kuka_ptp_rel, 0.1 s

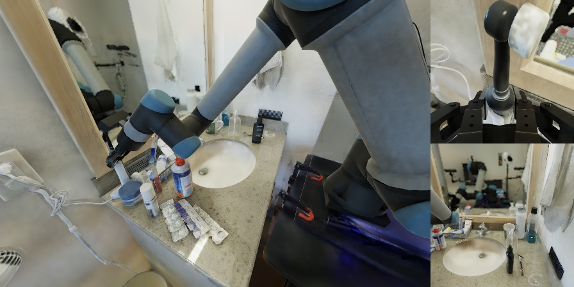R joints -171 -50 100 -184 -79 -11, 728 292 141, 65 28 -71, 40 -92 0, 26. Camera 239 479 441, 40 -76 -51, -88 -47 -1

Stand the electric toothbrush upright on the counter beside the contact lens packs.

PTP_REL {A1 0.00, A2 -0.90, A3 -0.12, A4 1.05, A5 0.00, A6 0.00}
GRIP(0.0)
